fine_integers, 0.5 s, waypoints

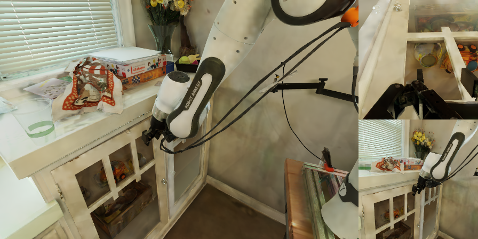R 675 -98 221, 41 -11 -90, 28 96 1, 56. Camera 305 474 720, 34 -79 -51, -92 -39 0
67476,-9812,22059,3869,26751,-730,5624

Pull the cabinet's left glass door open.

68926,-4293,20056,3635,25625,-1023,5589
